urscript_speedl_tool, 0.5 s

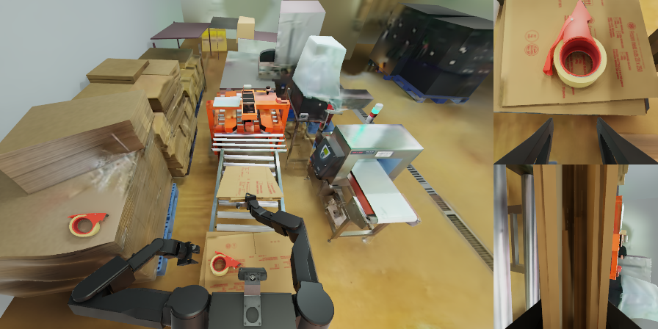R 43 1168 760, -29 37 88, -3 -92 38, 29. L -221 1085 325, 61 79 1, 2 -1 -100, 45. Camera 2155, 3 74 67, 100 -3 0

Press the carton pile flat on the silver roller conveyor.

speedl(in_tool([0.002, -0.003, 0.000, 0.00, 0.00, -0.01]), a=5) # right
rq_move(255) # right
speedl(in_tool([0.000, 0.000, 0.000, 0.00, 0.00, 0.00]), a=5) # left
rq_move(140) # left
